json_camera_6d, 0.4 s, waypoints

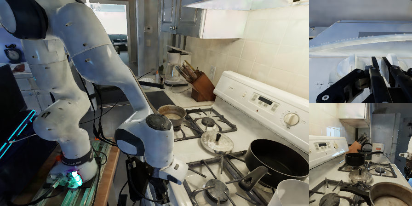R 18 350 560, 2 88 47, -29 -44 85, 13. Camera 532, 1 -88 -47
{"arm": {"position": [0.018, 0.350, 0.560], "rotation": [-0.958, 0.154, -0.243, -0.287, -0.440, 0.851], "gripper": 0.013}}

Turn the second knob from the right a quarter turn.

{"arm": {"position": [0.020, 0.351, 0.562], "rotation": [-0.962, 0.154, -0.227, -0.273, -0.453, 0.849], "gripper": 0.014}}
